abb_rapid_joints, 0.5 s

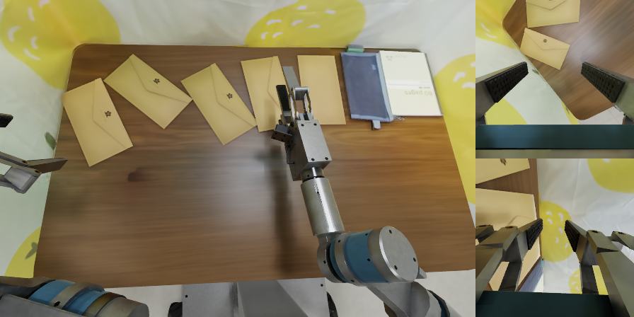R joints 109 -99 -135 -79 -58 48 -21, 562 -33 110, 98 5 -21, 21 -4 98, 42. L joints 45 108 -90 -114 24 139 53, 416 400 174, 32 -1 -95, -64 -74 -21, 93. Camera 283 108 529, 25 -7 -96, -6 -100 6
T_ROB_R: MoveAbsJ [109.0,-98.9,-134.8,-78.9,-57.6,47.7,-20.8], vmax, fine, tool0;
T_ROB_R: g_MoveTo 41.5;
T_ROB_L: MoveAbsJ [45.1,107.6,-90.3,-114.1,23.8,139.1,53.3], vmax, fine, tool0;
T_ROB_L: g_MoveTo 92.7;

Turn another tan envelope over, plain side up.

T_ROB_R: MoveAbsJ [104.0,-95.2,-125.7,-82.1,-46.6,36.7,23.3], vmax, fine, tool0;
T_ROB_R: g_MoveTo 52.9;
